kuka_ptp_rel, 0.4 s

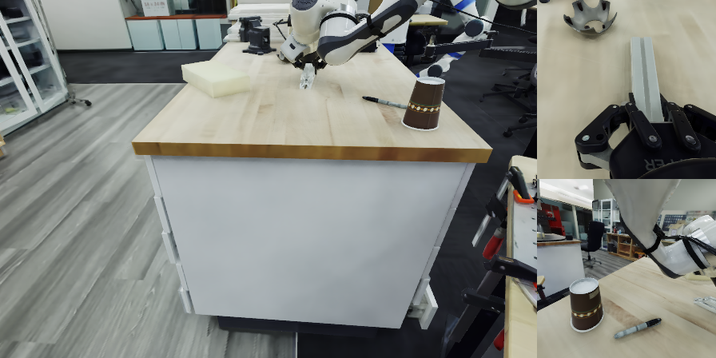R joints -36 67 28 -57 -83 130 -88, 795 -392 21, 26 -66 -71, -93 -37 0, 38. Camera 276 635 332, 47 -67 -57, -83 -56 -2

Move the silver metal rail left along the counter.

PTP_REL {A1 -1.01, A2 -4.84, A3 0.81, A4 -5.21, A5 0.58, A6 -1.07, A7 0.93}
GRIP(0.1)
